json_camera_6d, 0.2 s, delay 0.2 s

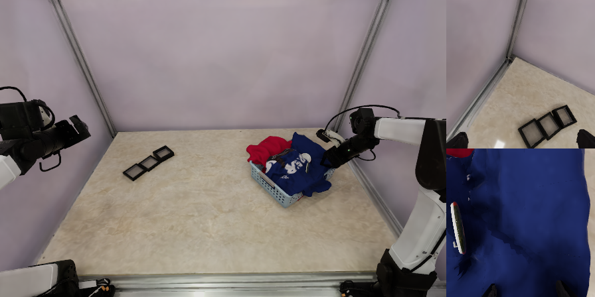R 395 47 812, -27 42 86, 82 -37 44, 49. L -465 -45 651, -20 -23 95, 88 -47 7, 91. Camera 662, -2 -76 -65
{"right": {"position": [0.395, 0.047, 0.812], "rotation": [-0.507, -0.826, 0.247, 0.819, -0.371, 0.438], "gripper": 0.049}, "left": {"position": [-0.465, -0.045, 0.651], "rotation": [-0.427, -0.853, -0.300, 0.882, -0.466, 0.071], "gripper": 0.091}}

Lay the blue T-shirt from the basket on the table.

{"right": {"position": [0.387, 0.063, 0.828], "rotation": [-0.522, -0.819, 0.237, 0.806, -0.383, 0.451], "gripper": 0.049}, "left": {"position": [-0.465, -0.045, 0.651], "rotation": [-0.427, -0.853, -0.300, 0.882, -0.466, 0.071], "gripper": 0.091}}
